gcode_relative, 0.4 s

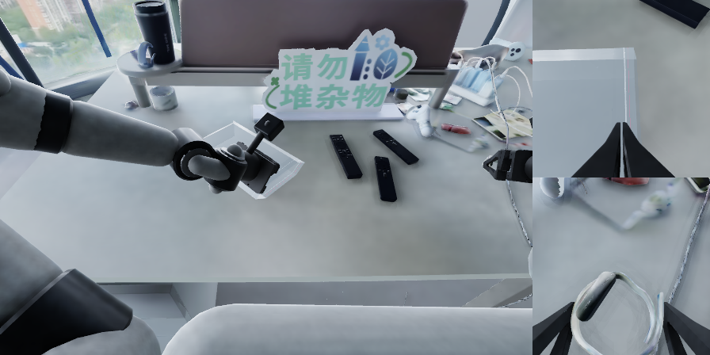R 530 -515 56, 76 -7 -65, -9 -100 0, 68. L 488 42 64, 56 -52 -64, -69 -72 -1, 1. Base. Camera 62 59 472, 70 -1 -71, 1 -100 2

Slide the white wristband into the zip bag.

T1 G91 G1 X-0.2 Y-0.1 Z3.9 A-0.1 B-0.2 C0.0 S62.3
T2 G91 G1 X3.3 Y-6.3 Z-1.4 A-0.1 B0.2 C2.7 S0.0
